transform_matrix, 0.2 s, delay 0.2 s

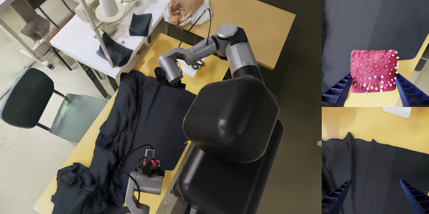R 328 -302 134, 7 -25 -97, -97 -26 0, 103. L 197 144 80, 10 -22 -97, -92 -39 0, 80. Camera 139 137 1059, 18 -31 -94, -87 -50 0
right matrix: 0.248 -0.966 0.067 0.328 -0.933 -0.257 -0.250 -0.302 0.259 0.000 -0.966 0.134; gripper: 0.103
left matrix: 0.379 -0.920 0.097 0.197 -0.893 -0.392 -0.223 0.144 0.243 -0.002 -0.970 0.080; gripper: 0.080

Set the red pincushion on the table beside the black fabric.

right matrix: 0.248 -0.966 0.067 0.328 -0.934 -0.257 -0.249 -0.302 0.258 -0.001 -0.966 0.134
left matrix: 0.463 -0.879 0.114 0.151 -0.853 -0.477 -0.212 0.256 0.241 0.001 -0.971 0.074; gripper: 0.040
